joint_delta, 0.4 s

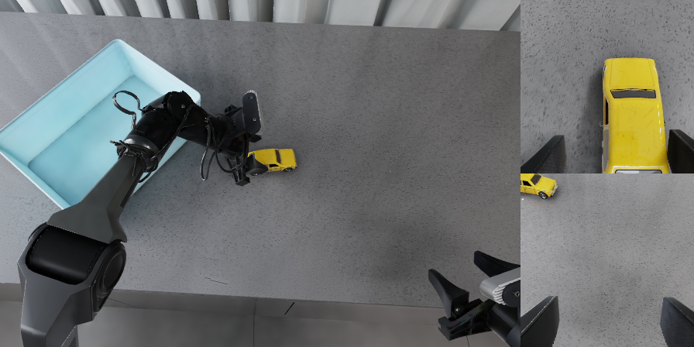R joints -19 41 -35 38 54 -52, 215 -256 152, 73 28 -62, 36 -93 0, 67. L joints -19 131 -108 -42 62 79, 458 33 34, 9 -63 -77, -98 -19 3, 67. Camera 112 22 686, 42 1 -91, 2 -100 0

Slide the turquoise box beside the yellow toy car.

R500500500500500500501 L525358574581511334499
